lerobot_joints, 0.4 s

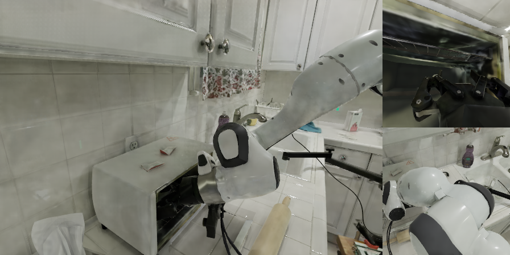R joints -19 21 26 -111 -152 164 143, 735 90 109, 90 2 -44, -6 100 -6, 88. Camera 484 503 471, 31 -90 -29, -94 -34 4
{"j1.pos": -19.0, "j2.pos": 21.2, "j3.pos": 26.0, "j4.pos": -110.8, "j5.pos": -152.3, "j6.pos": 163.9, "j7.pos": 142.9, "grip.pos": 100}

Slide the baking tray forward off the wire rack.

{"j1.pos": -21.1, "j2.pos": 26.5, "j3.pos": 28.5, "j4.pos": -107.3, "j5.pos": -153.3, "j6.pos": 163.6, "j7.pos": 140.7, "grip.pos": 100}
